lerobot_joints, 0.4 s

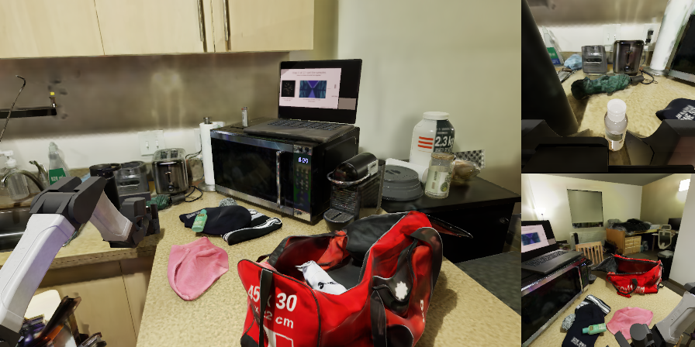R joints 44 153 94 45 -21 -4, 432 491 22, 41 89 -21, 91 -42 -2, 65. Camera 115 -529 561, 61 72 -34, 75 -65 -4
{"j1.pos": 43.5, "j2.pos": 152.9, "j3.pos": 94.4, "j4.pos": 45.4, "j5.pos": -21.2, "j6.pos": -3.7, "grip.pos": 88}

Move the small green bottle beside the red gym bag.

{"j1.pos": 42.7, "j2.pos": 149.3, "j3.pos": 90.6, "j4.pos": 47.3, "j5.pos": -21.1, "j6.pos": -4.0, "grip.pos": 87}
